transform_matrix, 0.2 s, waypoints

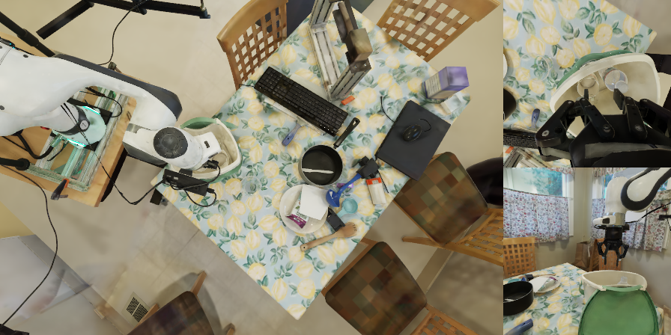R 548 14 260, -2 3 -100, -100 -5 2, 47. Camera 760 -58 1086, -5 14 -99, 94 33 0
matrix: 0.049 -0.999 -0.018 0.548 -0.998 -0.049 0.034 0.014 -0.035 0.016 -0.999 0.260; gripper: 0.047

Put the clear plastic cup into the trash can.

matrix: 0.066 -0.997 -0.026 0.594 -0.997 -0.067 0.033 0.013 -0.034 0.023 -0.999 0.256; gripper: 0.046
